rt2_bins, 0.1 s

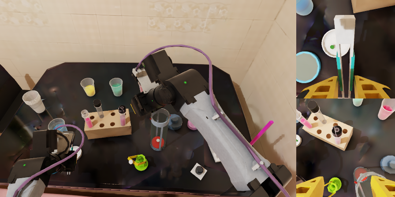R 324 5 304, 43 40 -80, 62 -78 -6, 50. L 199 283 104, 49 6 -87, 4 -100 -5, 14. Camera -61 -31 788, 64 4 -77, 7 -100 0

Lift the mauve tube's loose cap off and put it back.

0 131 134 126 129 127 130 119 129 131 128 128 124 131 218
